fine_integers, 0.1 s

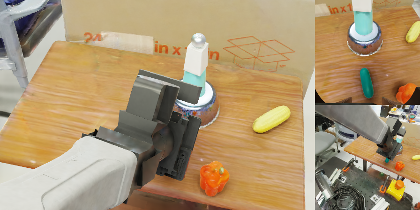R 438 -58 59, 70 -9 -70, -13 -99 0, 56. Camera 80 -147 639, 62 17 -77, 27 -96 0
43816,-5831,5863,28486,-1818,11855,5569

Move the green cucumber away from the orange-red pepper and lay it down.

46120,-6074,3424,28512,-1807,11822,5516
